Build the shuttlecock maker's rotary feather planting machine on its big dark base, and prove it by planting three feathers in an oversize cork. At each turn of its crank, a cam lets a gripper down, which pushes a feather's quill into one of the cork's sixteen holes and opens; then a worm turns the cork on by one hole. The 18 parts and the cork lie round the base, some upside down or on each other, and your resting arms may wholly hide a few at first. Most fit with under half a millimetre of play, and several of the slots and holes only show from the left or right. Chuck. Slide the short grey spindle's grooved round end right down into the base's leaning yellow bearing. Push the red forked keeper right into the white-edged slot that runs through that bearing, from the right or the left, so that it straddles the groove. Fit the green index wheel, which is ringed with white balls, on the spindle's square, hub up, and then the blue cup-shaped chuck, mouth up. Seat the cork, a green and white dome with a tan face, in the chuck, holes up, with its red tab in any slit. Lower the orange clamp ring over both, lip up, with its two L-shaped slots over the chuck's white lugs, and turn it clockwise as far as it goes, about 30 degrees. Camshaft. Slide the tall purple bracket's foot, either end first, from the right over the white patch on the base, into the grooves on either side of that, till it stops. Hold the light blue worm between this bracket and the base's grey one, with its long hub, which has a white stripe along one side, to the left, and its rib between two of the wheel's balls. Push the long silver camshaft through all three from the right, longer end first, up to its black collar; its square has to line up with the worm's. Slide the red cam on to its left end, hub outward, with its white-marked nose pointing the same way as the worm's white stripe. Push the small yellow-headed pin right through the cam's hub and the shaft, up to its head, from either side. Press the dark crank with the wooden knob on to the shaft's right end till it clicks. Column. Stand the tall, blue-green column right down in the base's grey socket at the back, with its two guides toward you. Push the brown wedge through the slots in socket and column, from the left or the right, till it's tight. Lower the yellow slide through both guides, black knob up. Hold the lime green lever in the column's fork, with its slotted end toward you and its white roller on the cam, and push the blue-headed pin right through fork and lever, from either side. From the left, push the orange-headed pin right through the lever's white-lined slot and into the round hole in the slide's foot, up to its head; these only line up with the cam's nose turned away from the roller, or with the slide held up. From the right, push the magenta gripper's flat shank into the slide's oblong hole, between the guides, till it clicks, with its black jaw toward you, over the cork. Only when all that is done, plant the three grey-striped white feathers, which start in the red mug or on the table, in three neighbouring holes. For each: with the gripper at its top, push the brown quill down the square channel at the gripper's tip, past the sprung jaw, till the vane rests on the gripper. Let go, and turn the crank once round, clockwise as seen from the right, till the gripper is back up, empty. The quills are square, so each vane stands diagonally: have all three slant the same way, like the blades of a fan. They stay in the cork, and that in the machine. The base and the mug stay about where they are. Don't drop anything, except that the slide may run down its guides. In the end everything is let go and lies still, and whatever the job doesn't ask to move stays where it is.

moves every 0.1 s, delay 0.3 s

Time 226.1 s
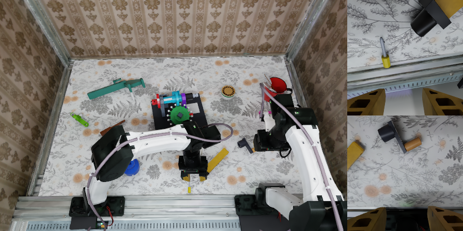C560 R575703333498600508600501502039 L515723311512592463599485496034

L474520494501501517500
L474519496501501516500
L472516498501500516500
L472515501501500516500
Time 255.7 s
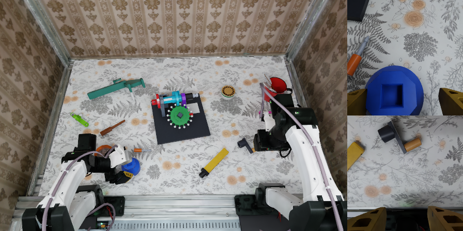C560 R575703334498600509600501502039 L453726325571568518530494405067

L496502509506499504500
L496502508505499504500
L497501507504499503500
L498500505503499502500
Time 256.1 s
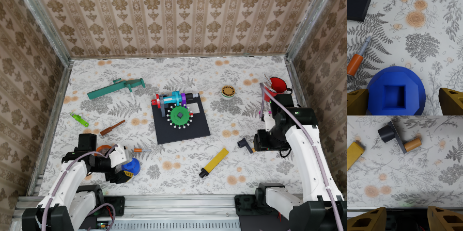C560 R575703334498600509600501502039 L453726326570568519531495405067

L499500502
hold
hold
hold
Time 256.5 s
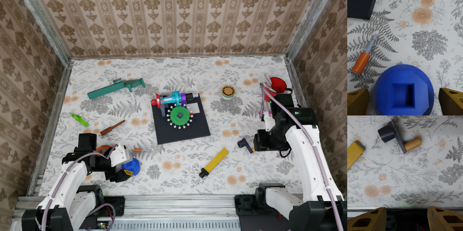C560 R575703334498600509600501502039 L452726328568570522532499405067

hold
L500500499500501500460
L500500499500501500460
L500499499500501499460
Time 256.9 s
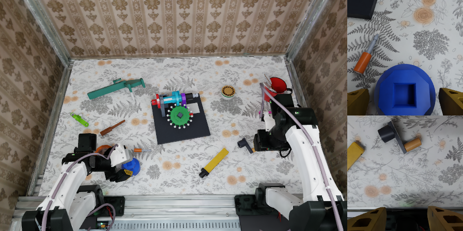C560 R575703334498600509600501502039 L452726328568570523532500405067

L500501499499500500460
L500501499499500500460
L500501499499500500460
hold
